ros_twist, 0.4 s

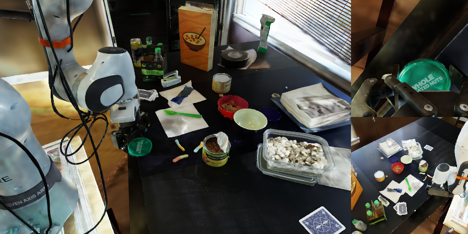R 281 110 4, 0 0 -100, 94 33 0, 81. Camera 148 -411 553, 39 66 -64, 85 -53 -3

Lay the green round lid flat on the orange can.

twist: {linear: {x: 0.053, y: 0.011, z: 0.139}, angular: {x: 0.00, y: 0.00, z: 0.47}}
gripper: {position: 0.042}
